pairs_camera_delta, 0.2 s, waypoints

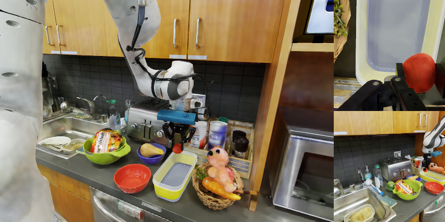R 46 149 756, -3 95 31, -94 -13 32, 37. Camera 502, 2 -95 -32

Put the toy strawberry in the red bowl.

position x=-83 y=+11 z=-51 rotation rx=+0.2 ry=-10.3 rz=-3.9 grip=-37
